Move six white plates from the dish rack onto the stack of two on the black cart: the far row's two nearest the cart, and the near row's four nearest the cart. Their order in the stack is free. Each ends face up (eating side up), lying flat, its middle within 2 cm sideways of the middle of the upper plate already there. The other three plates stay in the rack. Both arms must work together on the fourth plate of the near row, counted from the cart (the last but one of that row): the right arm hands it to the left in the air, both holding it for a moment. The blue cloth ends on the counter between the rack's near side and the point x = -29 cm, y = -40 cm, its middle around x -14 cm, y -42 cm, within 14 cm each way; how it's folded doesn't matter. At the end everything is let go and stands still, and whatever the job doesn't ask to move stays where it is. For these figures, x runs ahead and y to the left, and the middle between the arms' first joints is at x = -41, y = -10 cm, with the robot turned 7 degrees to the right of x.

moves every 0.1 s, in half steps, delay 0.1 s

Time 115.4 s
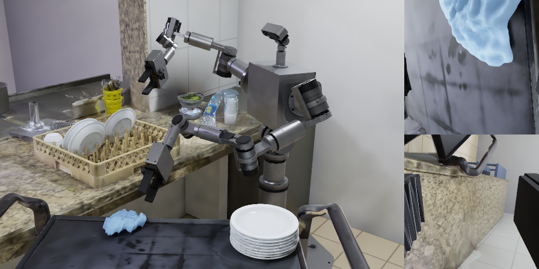C520 R441617708464539415485408464051e458588843 L452682593465563431518577561071e536642604

L472512494487516496500e507538519
L481512494488512495500e507530514
L488510495493508495500e504522512
L494506496496506497500e504512507
Le501504502
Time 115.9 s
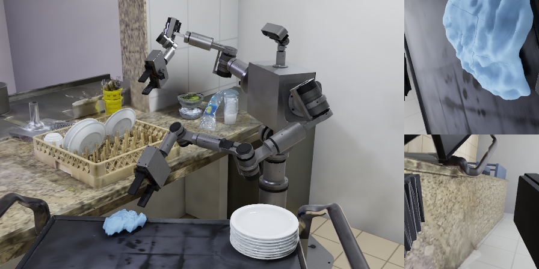C520 R441617708464539415485408464051e458588843 L446684591459557429528582550071e537650609

hold
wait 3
L499504489
L496508479
L496508475499498498500
L495508473
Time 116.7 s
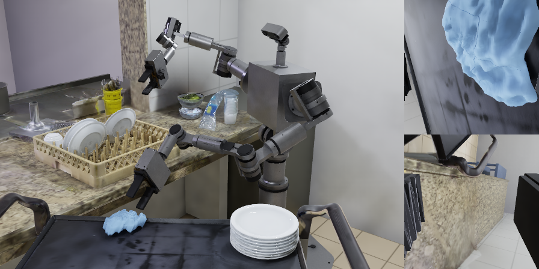C520 R441617708464539415485408464051e458588843 L445685589458557429529582549071e539650608

L495508478
L500510478498504501500
L502512477500510500500
L503514474500510500500
L503510479500508500500
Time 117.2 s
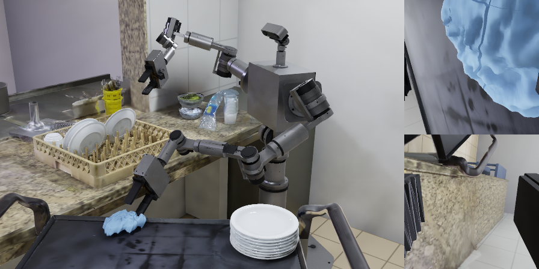C520 R441617708464539415485408464051e458588843 L445688582456557431531582548071e542651604

L503510479499508498500
L501512475499508498500
L501514475500510500500
L501512479500508500500
L502506477500510500500
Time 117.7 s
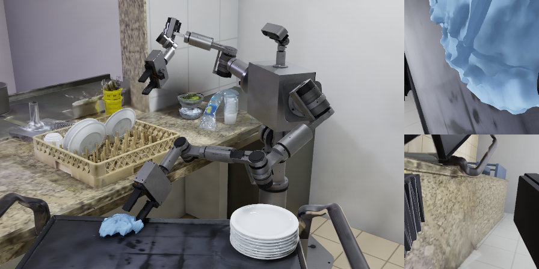C520 R441617708464539415485408464051e458588843 L445691576450557435536582544071e547652597

L496502475500514500500
L499500476499510498500
L497500477500510500500
L495500473500514500500
L499500476500510500500
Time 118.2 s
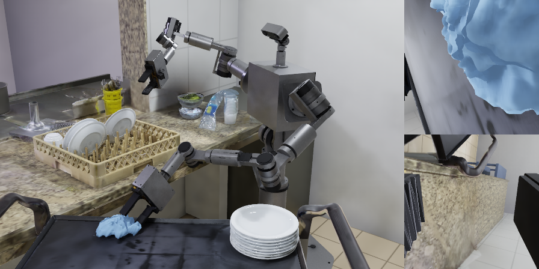C520 R441617708464539415485408464051e458588843 L443691571442557441541582540071e553651590

L495500478500510500500
L489502479500514500500
L491500478500510500500
L491500478499510498500
L488500477500514500500
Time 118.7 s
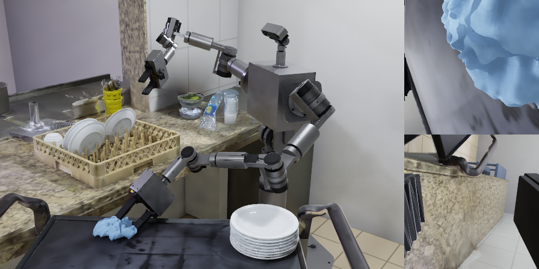C520 R441617708464539415485408464051e458588843 L441692565436557449545582535071e558649585

L492498479500512500500
L504498498
L509496518
L509494527
L508496525
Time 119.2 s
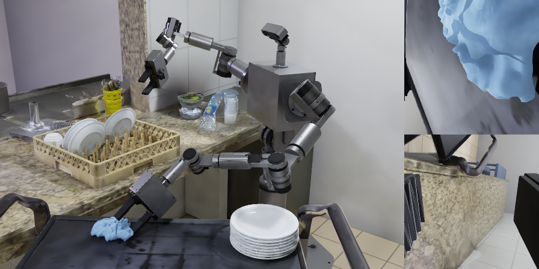C520 R441617708464539415485408464051e458588843 L441691565433558453548582532071e560647583

L508496521
L507496519
L506496517
L506496517
L505498515
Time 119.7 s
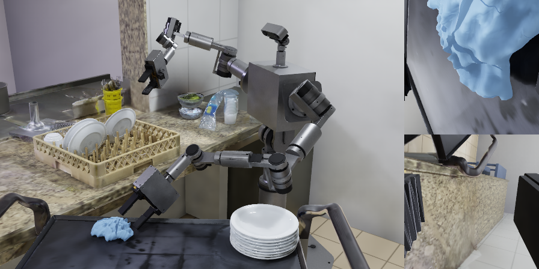C520 R441617708464539415485408464051e458588843 L443690570433558453548582532071e561648583

L505498513
L505498511
L504498512
L503498510
L503498510
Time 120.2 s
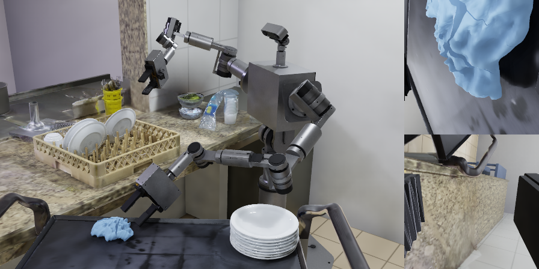C520 R441617708464539415485408464051e458588843 L444689573433558453548582532071e561648583

L504498507
L504498507
L504498507
L503498505
L502500504
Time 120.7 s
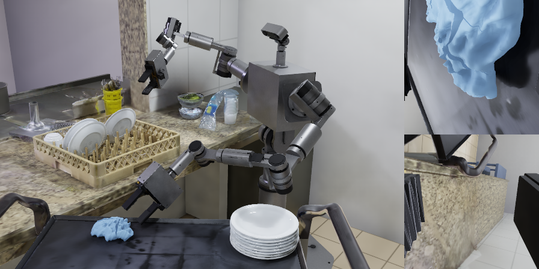C520 R441617708464539415485408464051e458588843 L445689575433558453548582532071e561649583

L500500504
L501498506
L503498505
L502500504
L500500504
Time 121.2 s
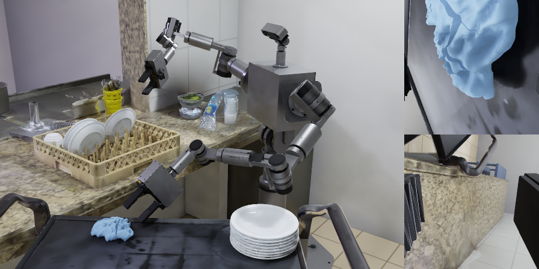C520 R441617708464539415485408464051e458588843 L445688576433558453548582532071e561649583

L502498504
L502498504
L502500504
L501500506
L501500506
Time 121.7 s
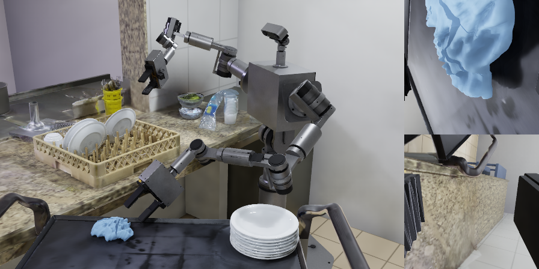C520 R441617708464539415485408464051e458588843 L446688577433558453548582532071e561649583

hold
hold
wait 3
L492506497
L482514496501502502500
L479518495
